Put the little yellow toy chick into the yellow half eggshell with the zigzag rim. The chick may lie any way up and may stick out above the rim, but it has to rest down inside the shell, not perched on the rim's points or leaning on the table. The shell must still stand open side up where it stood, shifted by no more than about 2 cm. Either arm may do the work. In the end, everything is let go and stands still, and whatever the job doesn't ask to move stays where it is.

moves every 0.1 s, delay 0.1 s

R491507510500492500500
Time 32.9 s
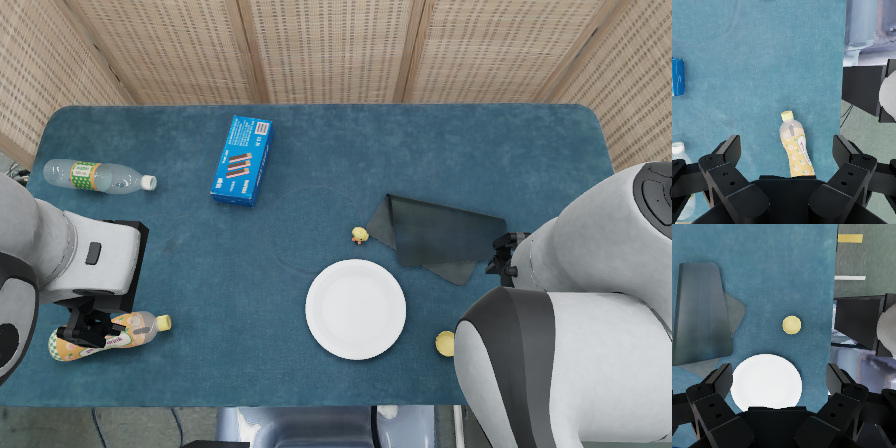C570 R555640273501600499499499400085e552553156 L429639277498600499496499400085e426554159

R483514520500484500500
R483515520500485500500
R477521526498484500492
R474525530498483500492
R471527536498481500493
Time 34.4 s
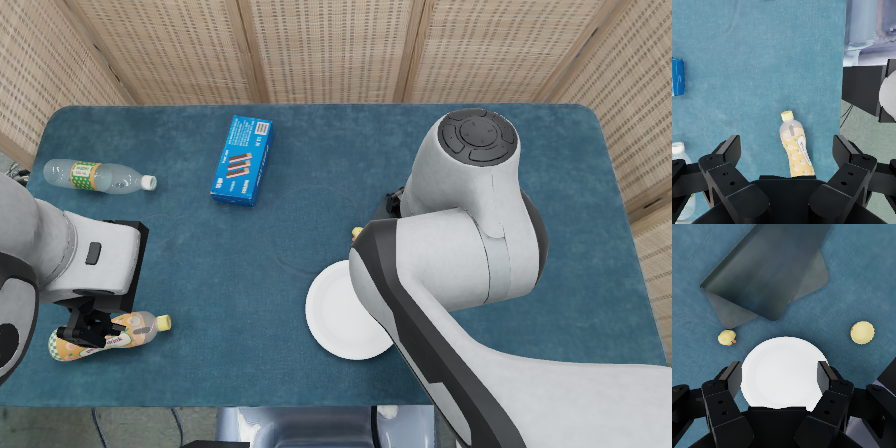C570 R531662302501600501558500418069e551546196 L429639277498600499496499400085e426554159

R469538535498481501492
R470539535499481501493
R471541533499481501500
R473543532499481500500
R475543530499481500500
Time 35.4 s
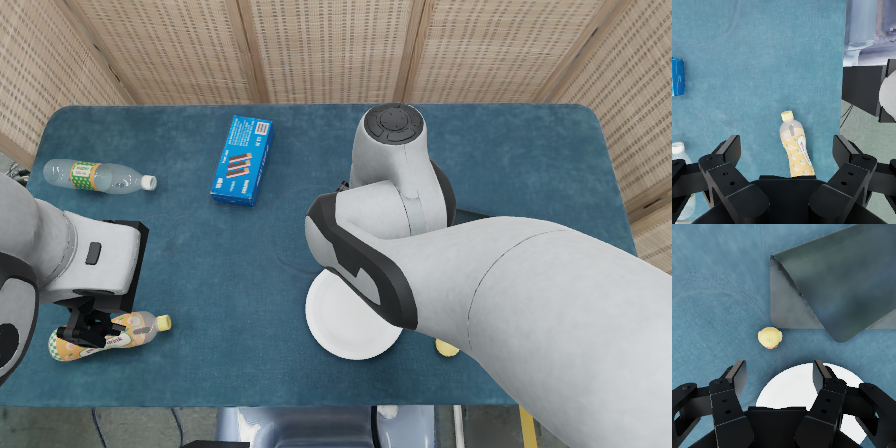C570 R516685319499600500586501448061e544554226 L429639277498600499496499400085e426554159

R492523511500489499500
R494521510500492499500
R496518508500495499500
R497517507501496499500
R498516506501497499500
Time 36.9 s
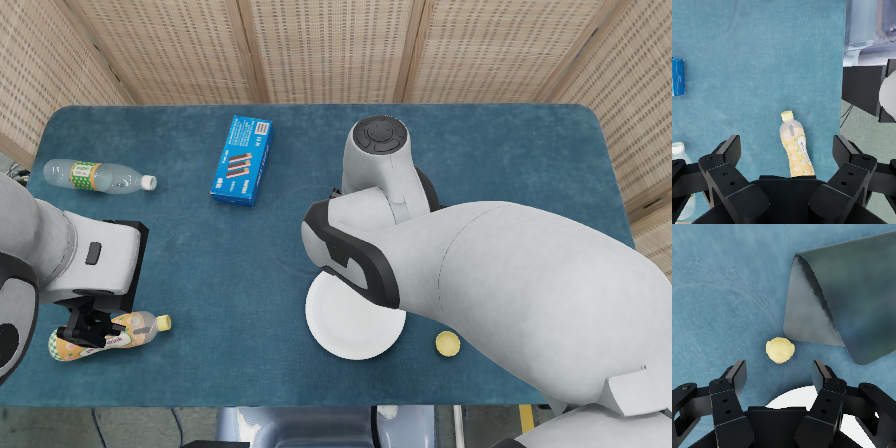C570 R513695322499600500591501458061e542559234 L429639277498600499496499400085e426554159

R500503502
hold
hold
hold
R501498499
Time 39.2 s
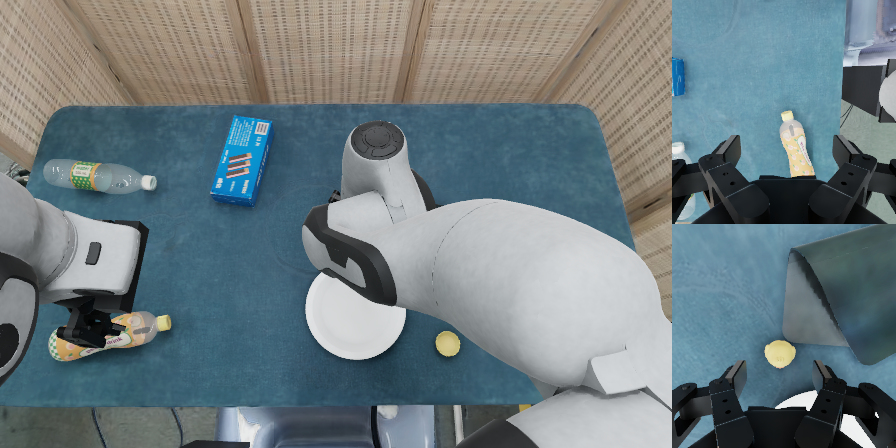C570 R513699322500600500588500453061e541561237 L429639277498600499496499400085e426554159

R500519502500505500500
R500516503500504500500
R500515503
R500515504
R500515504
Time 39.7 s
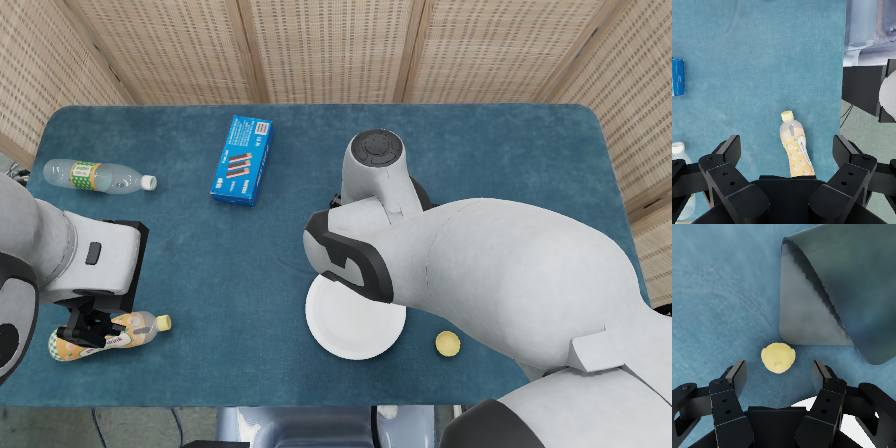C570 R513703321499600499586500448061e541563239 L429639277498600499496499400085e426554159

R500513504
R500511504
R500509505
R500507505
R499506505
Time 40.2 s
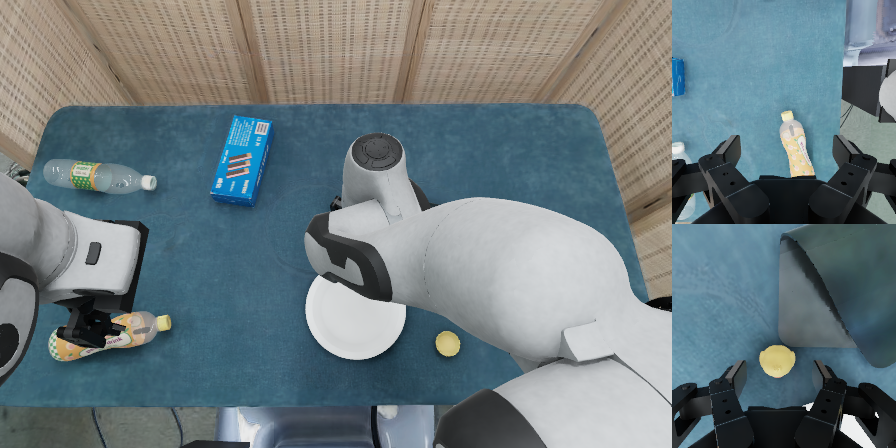C570 R514705321499600499585500448061e541564240 L429639277498600499496499400085e426554159

R498505504
R497503503
R497501502
R498499501
hold
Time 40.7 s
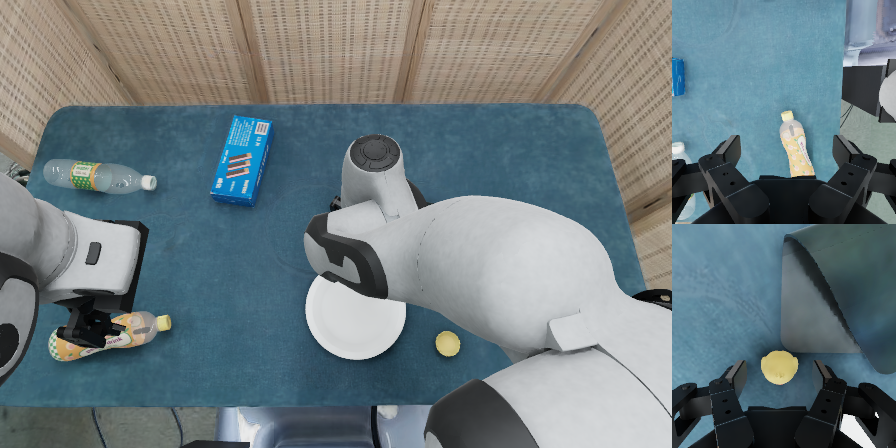C570 R513707322500600500586500448061e540565241 L429639277498600499496499400085e426554159

hold
hold
hold
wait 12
R500499499500500500460
R500499499500500500460
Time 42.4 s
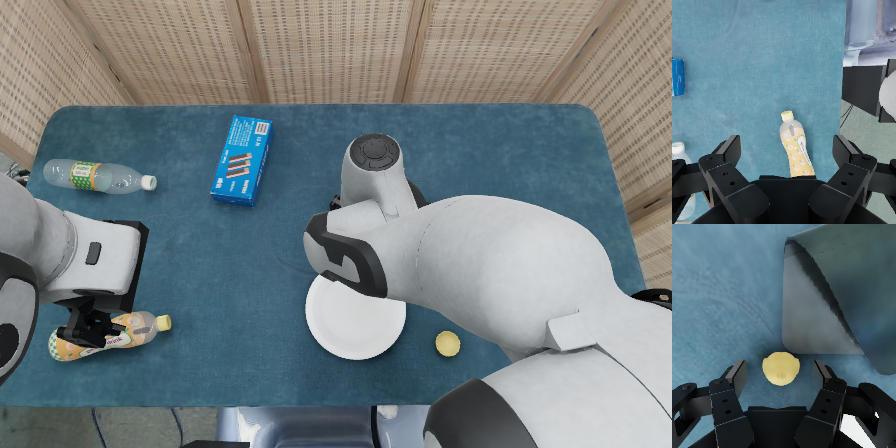C570 R513707323500600500585500448060e540565241 L429639277498600499496499400085e426554159

R500499499500500500460
R500499499500500500460
R500499499500500500468
R500499499500500500467
R500499499500500500467
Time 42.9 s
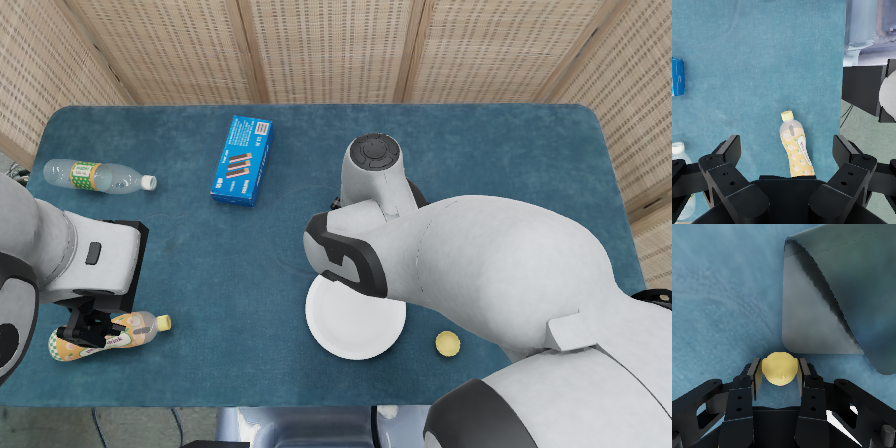C570 R513706323500600500585500448032e540565241 L429639277498600499496499400085e426554159

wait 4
R501487498
R502475496
R511462485
R519452474
R527462464
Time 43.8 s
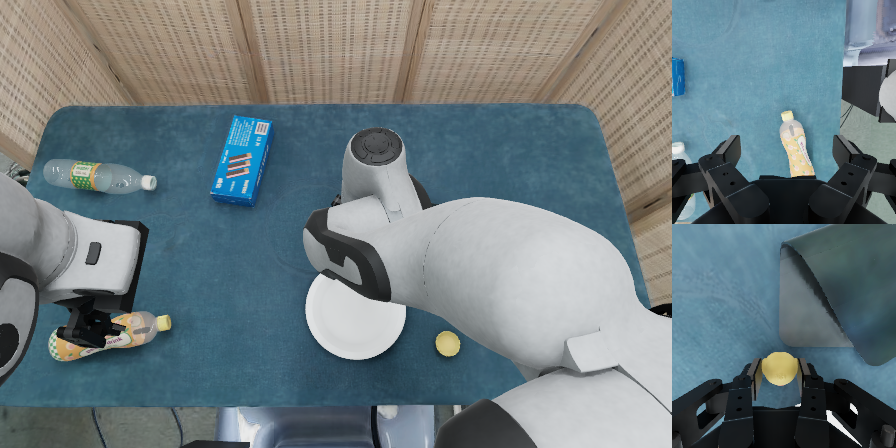C570 R514701321500600499585500447032e541562237 L429639277498600499496499400085e426554159

R532475458
R535488455
R528497465
R527501469501497501490
R526501471502497501490
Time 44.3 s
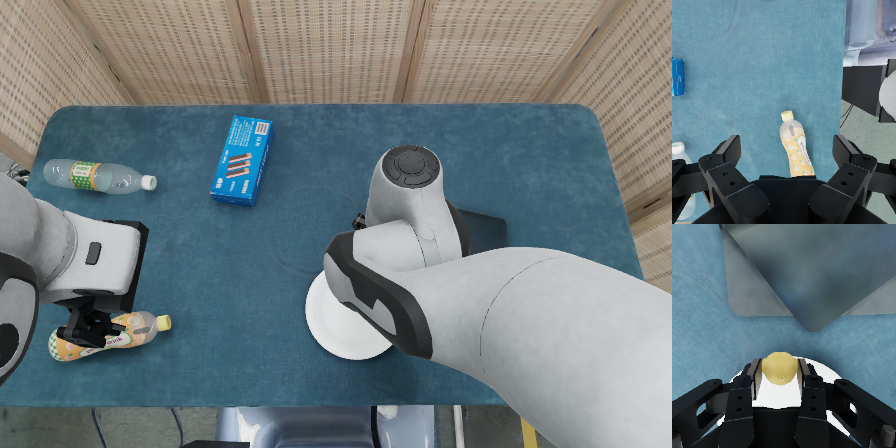C570 R524692306501600498584498446032e545553223 L429639277498600499496499400085e426554159

R529500469503497501490
R524499476503497501490
R526498474503497501490
R527497472503497501490
R530498469504497501490
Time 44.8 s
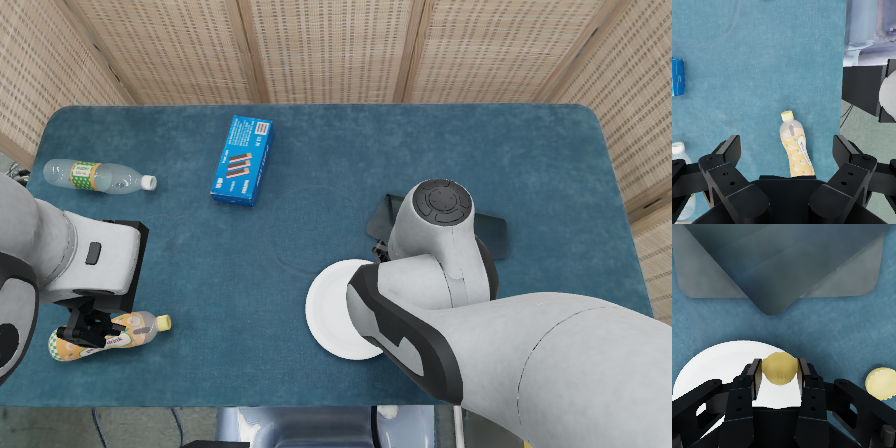C570 R533694294501600497584498446032e548549215 L429639277498600499496499400085e426554159

R525498475504497501490
R526498474504497501490
R526497473504497501490
R529498470504497501490
R525497476504498500490
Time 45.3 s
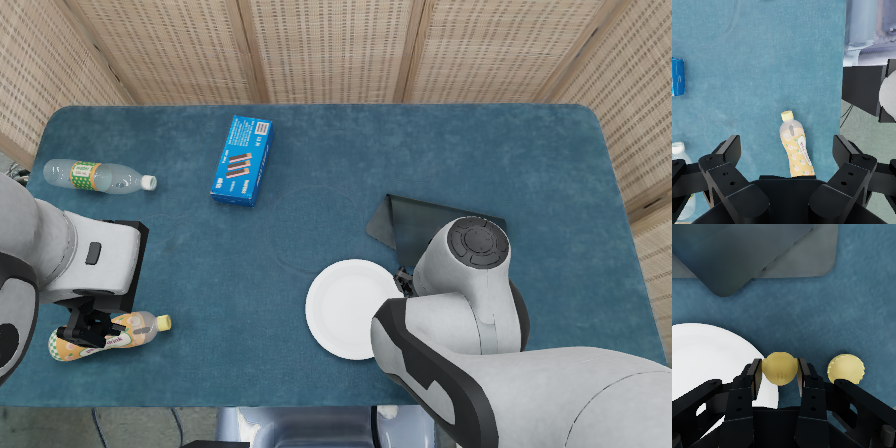C570 R542694282500600497584498447032e551547206 L429639277498600499496499400085e426554159

R524497478504498500490
R521496481504497500490
R520496484504496500490
R519497487504496500490
R517496490504496500490
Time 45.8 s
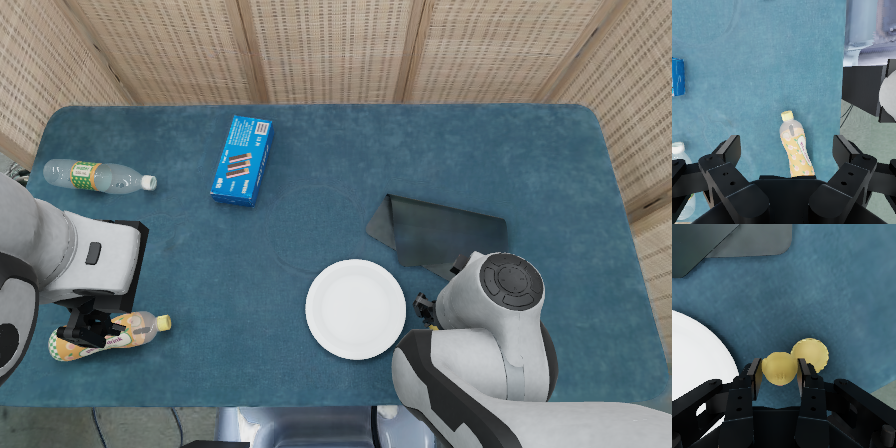C570 R549695271499600497584499446032e553546198 L429639277498600499496499400085e426554159

R516496494504497499490
R514496497504497499490
R513496499504496499490
R512496499504496499490
R513497499504496499490
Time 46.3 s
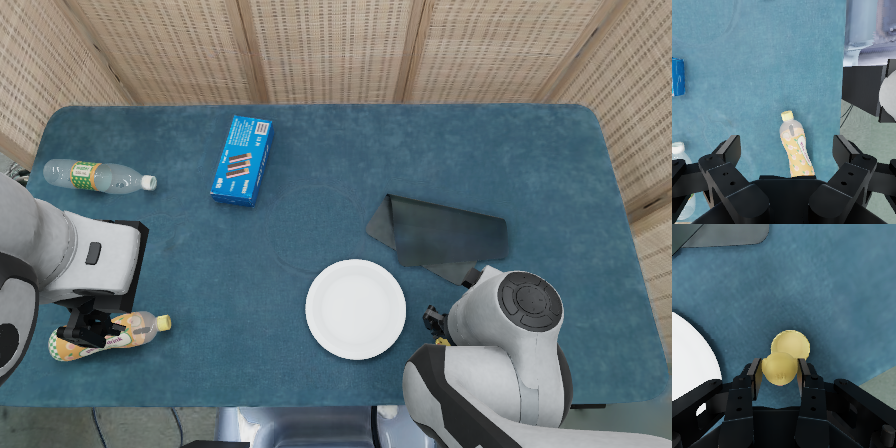C570 R552695266499600497584499445032e553546193 L429639277498600499496499400085e426554159

R513497499504496499490
R512496502504495499490
R510496504504495498490
R508495506504496498490
R507496507504496498490
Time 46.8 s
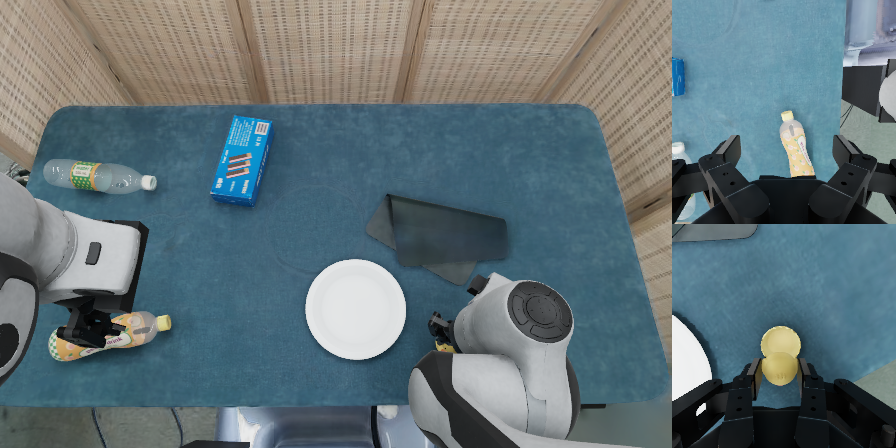C570 R554695264498600497584500445032e554546191 L429639277498600499496499400085e426554159

R507496508504496498490
R507496508504496498490
R506497506503496498490
R505498503502497499490
R502499501
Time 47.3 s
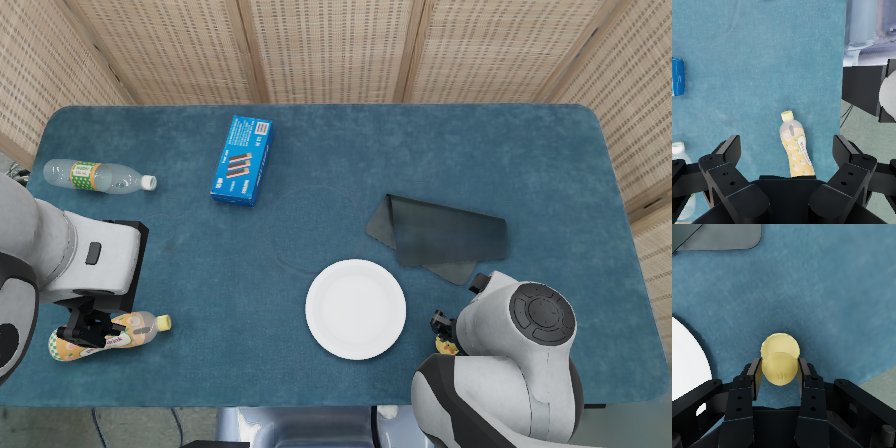C570 R555695266500600500585500447032e554546190 L429639277498600499496499400085e426554159

hold
hold
hold
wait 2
R499506501
R499512502
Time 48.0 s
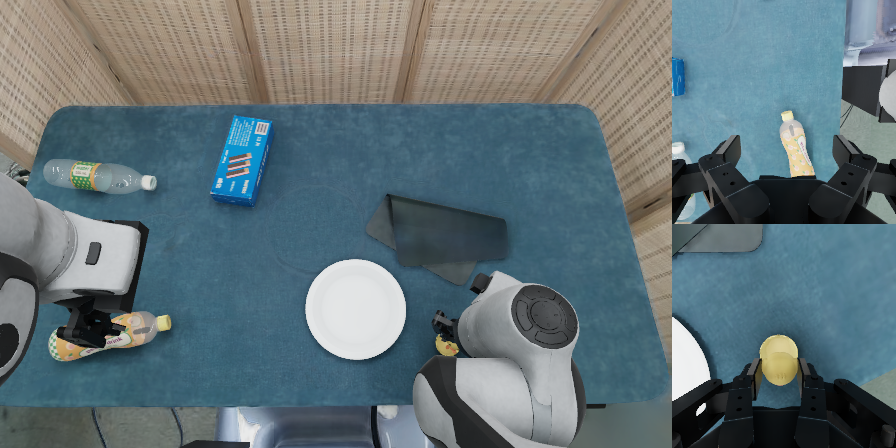C570 R556694266500600501586500449032e554546190 L429639277498600499496499400085e426554159

R499512502
R499517501
R500520501
R500522502
R500521502497500500490
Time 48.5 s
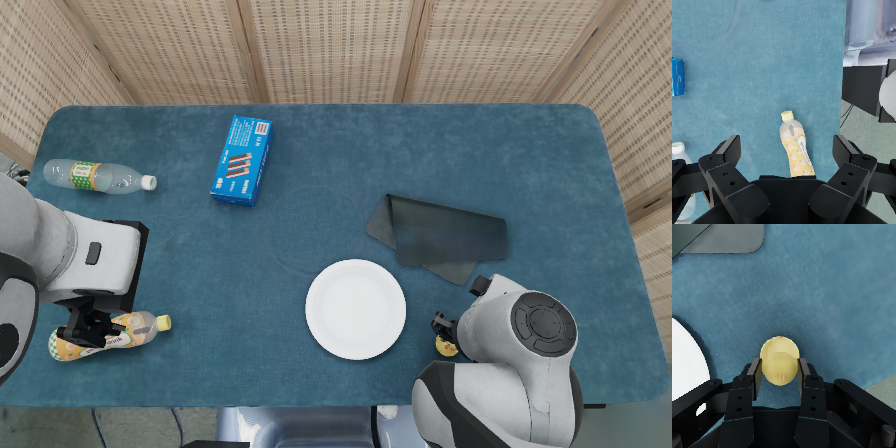C570 R556696266500600503586502449032e554546191 L429639277498600499496499400085e426554159

R500520502497500500490
R499520503497501500490
R499518503497501500490
R499517504497501500490
R499516504497501500490
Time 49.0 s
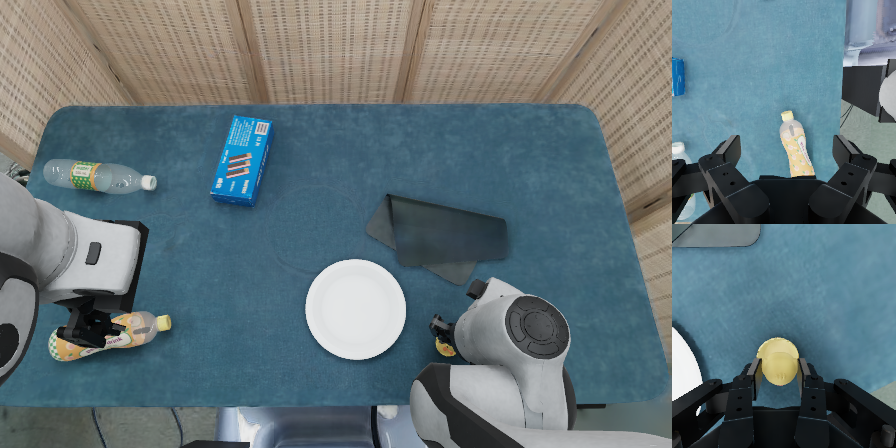C570 R556699265500600502586501449032e554546197 L429639277498600499496499400085e426554159

R499514505
R499512505
R499511506
R499510506
R499510506
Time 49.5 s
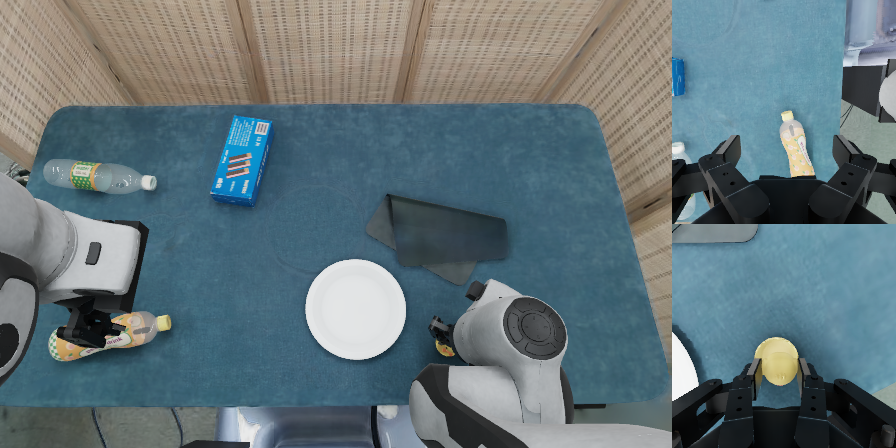C570 R556701265500600502586501449032e554546199 L429639277498600499496499400085e426554159

R499510505
R499510502
R498509499
R498506498
R498502498
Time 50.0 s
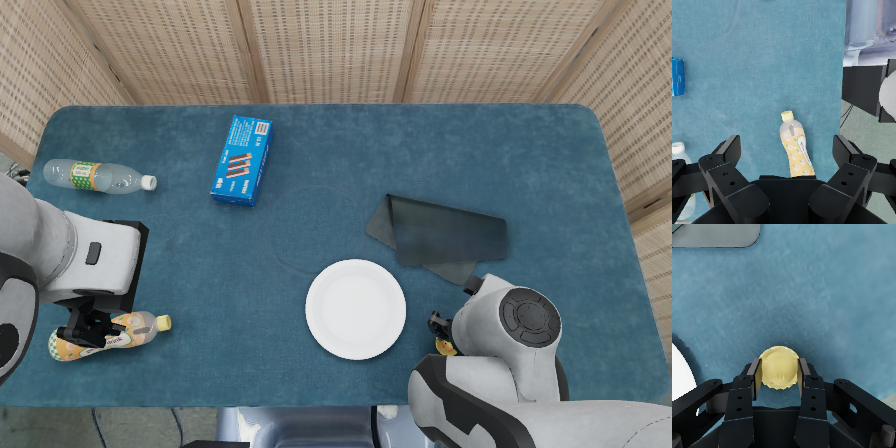C570 R556703267500600500586500449032e554547204 L429639277498600499496499400085e426554159

R499499499
R499497499
R499496499
R499496499
R499496499
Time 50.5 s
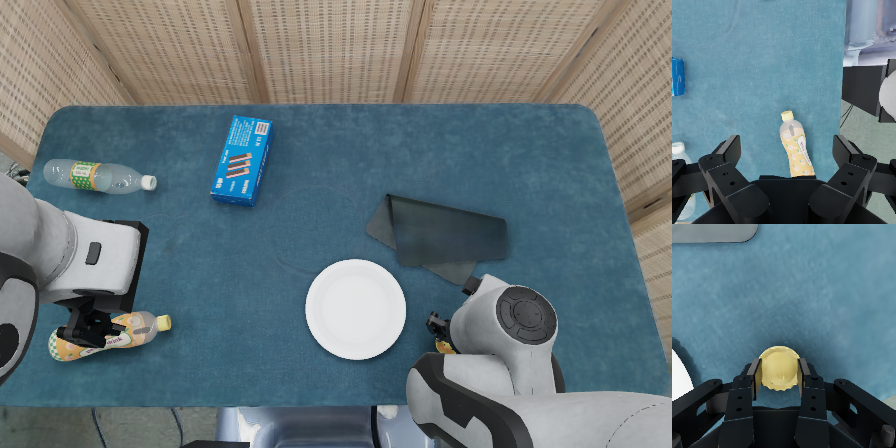C570 R556704266500600499586499448032e554547206 L429639277498600499496499400085e426554159

R500496499
R500496499
R500497499
R500497499
R500497498
R500498497
R500499496
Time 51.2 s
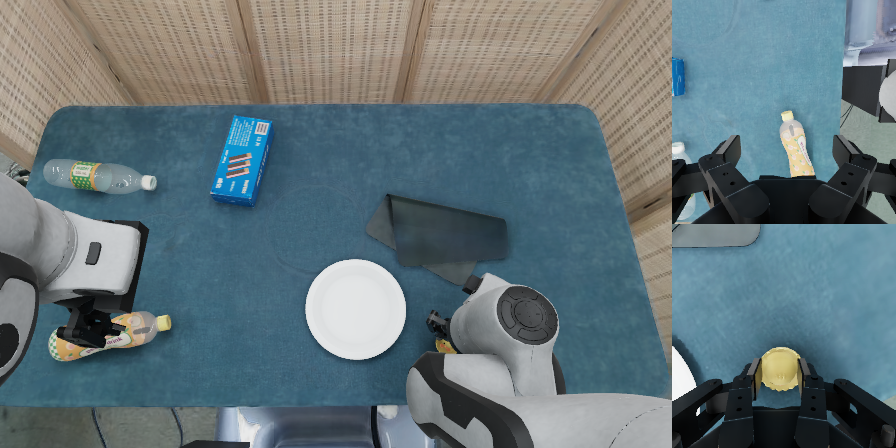C570 R556703267500600500585500448032e554547205 L429639277498600499496499400085e426554159

R500500496
R500500497
hold
hold
R500500500500500500515
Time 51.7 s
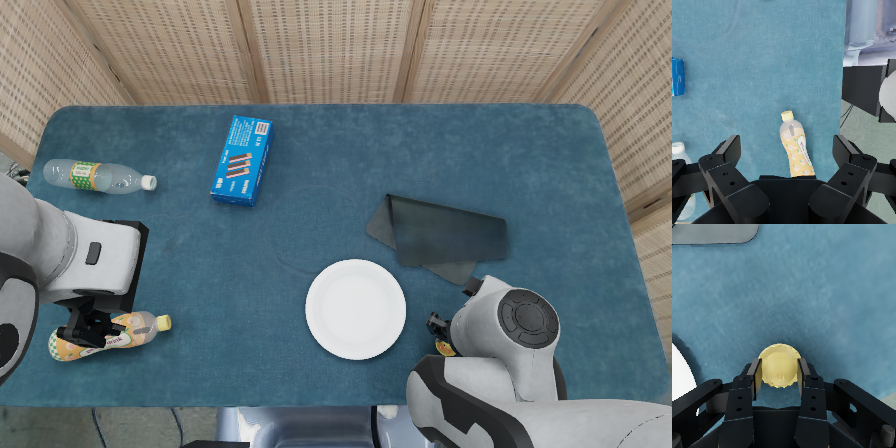C570 R555703266500600500585500448032e554547204 L429639277498600499496499400085e426554159

R500500500500500500515
R500500500500500500515
R500500500500500500509
hold
hold
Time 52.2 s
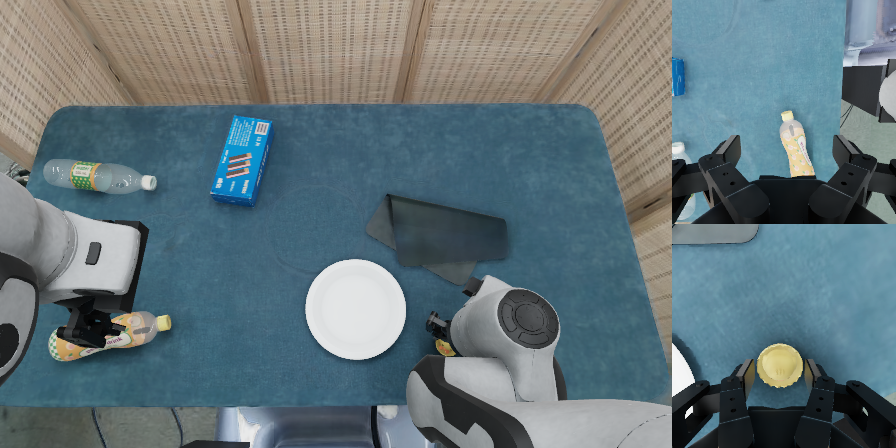C570 R555703266500600500585500448047e554547203 L429639277498600499496499400085e426554159

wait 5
R500492500
R500484500
R500469500500500500509
R500455501500500500509
R501449501501500500525
R501446502502500500517
R502456503502500499529
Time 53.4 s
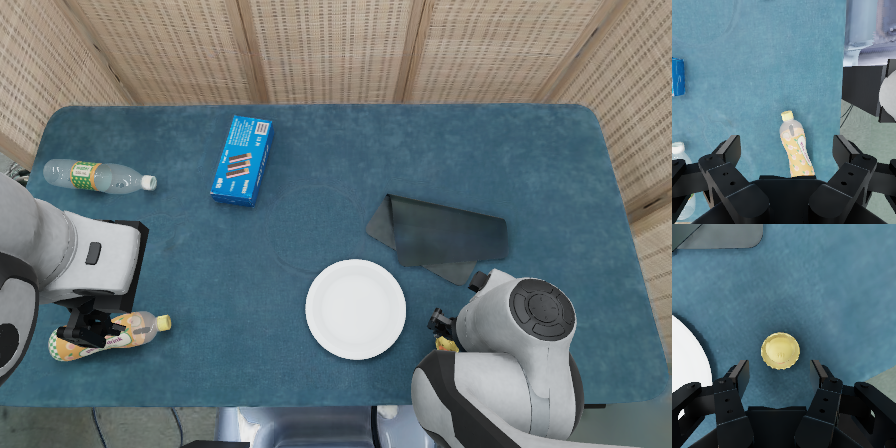C570 R555692266499600498585500448062e554546189 L429639277498600499496499400085e426554159

R503467502502500499517
R504482502501500499513
R504493501
R504500500
R504502500
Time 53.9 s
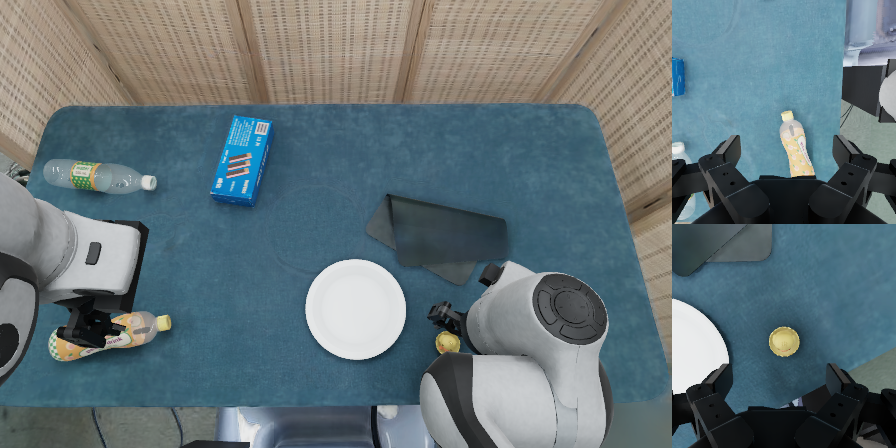C570 R554682266499600501586502448085e554548172 L429639277498600499496499400085e426554159

R504502500
R504502501
R504502501
R504502501
R504502501
R504502501
R504502501
R503502501
R502502501
R501502501
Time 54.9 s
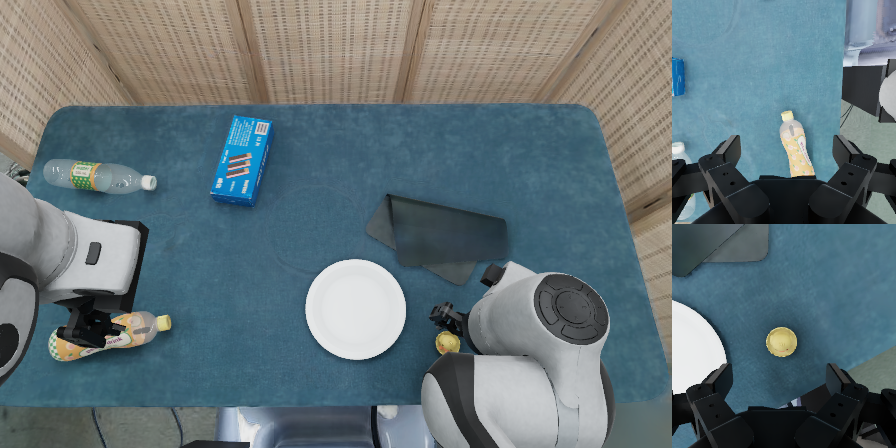C570 R555682266499600501585501448085e554548172 L429639277498600499496499400085e426554159

R500501502
R500500503
R500499503
R500499503
R500499503
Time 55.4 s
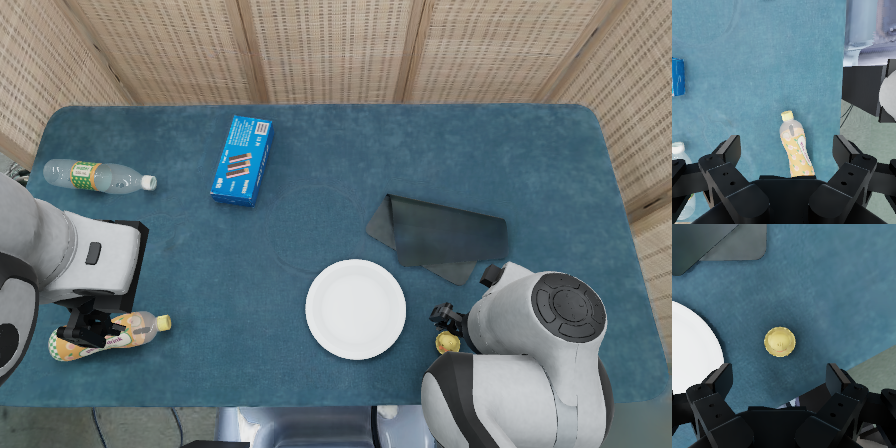C570 R556682266500600500585500448085e554547173 L429639277498600499496499400085e426554159

hold
hold
hold
hold
hold
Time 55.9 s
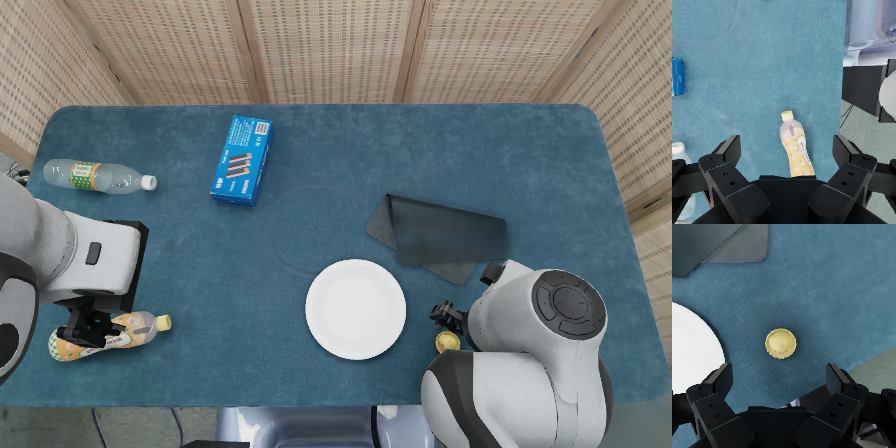C570 R556682266500600500585500448085e554547174 L429639277498600499496499400085e426554159

hold
hold
hold
hold
hold
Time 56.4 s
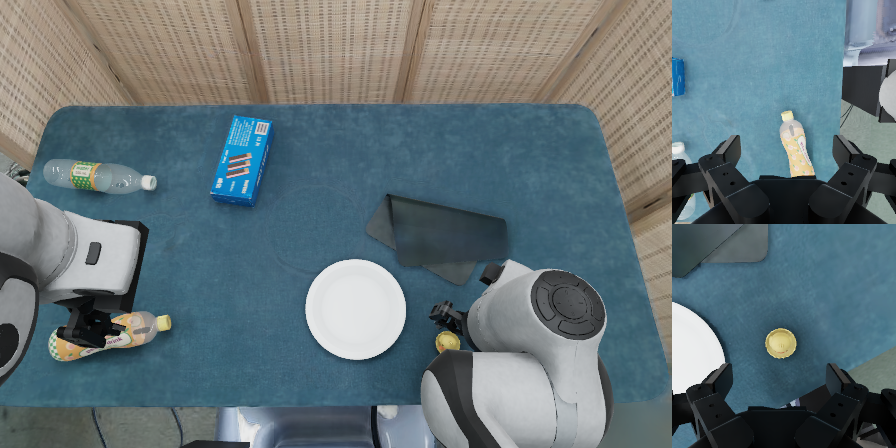C570 R555682266500600500586500448085e554547174 L429639277498600499496499400085e426554159

hold
hold
hold
hold
hold
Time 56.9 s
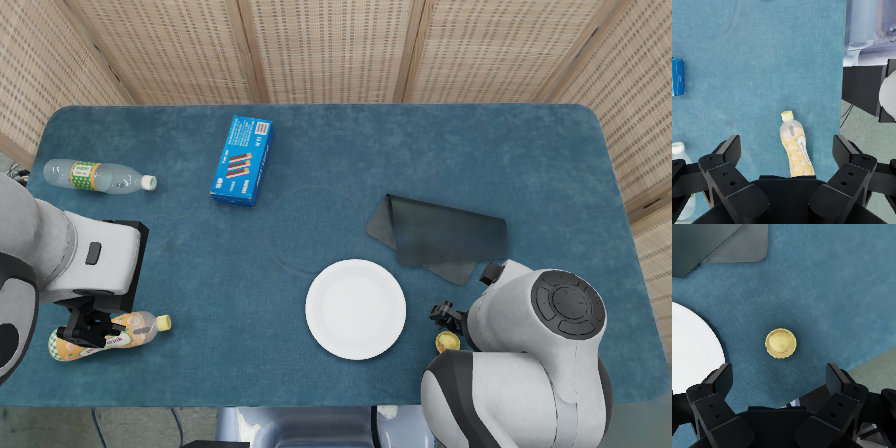C570 R556682266500600500585500448085e554547174 L429639277498600499496499400085e426554159

done
